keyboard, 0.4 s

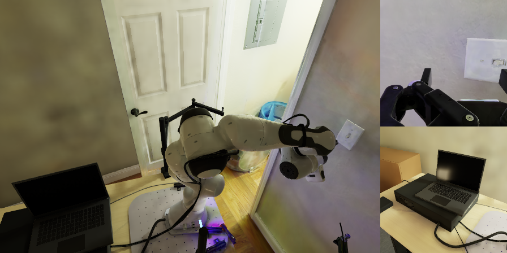R 621 717 673, 80 27 53, 23 -96 16, 84. Camera 1000, 0 65 76, 100 0 0

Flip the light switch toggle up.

-
